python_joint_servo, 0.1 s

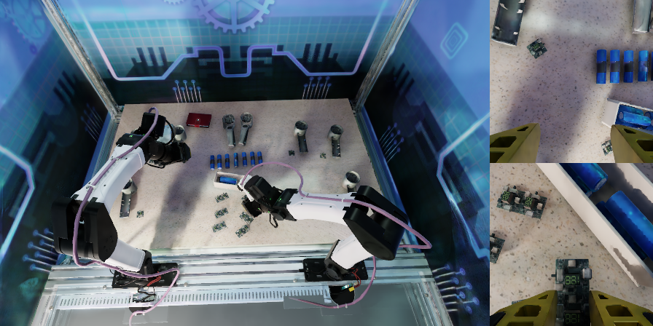R joints 52 87 39 -7 7 9, 234 -38 44, 44 38 -81, 66 -75 1, 24. L joints -11 87 70 -44 10 -21, 359 205 156, 42 -26 -87, 4 -95 30, 52. Camera -147 -8 901, 54 -2 -84, -3 -100 0
right.servo_j([0.907, 1.515, 0.689, -0.124, 0.124, 0.150])
right.gripper.move(0.024)
left.servo_j([-0.192, 1.520, 1.219, -0.769, 0.180, -0.361])
left.gripper.move(0.052)

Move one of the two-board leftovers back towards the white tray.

right.servo_j([0.909, 1.538, 0.661, -0.039, 0.127, 0.149])
right.gripper.move(0.014)
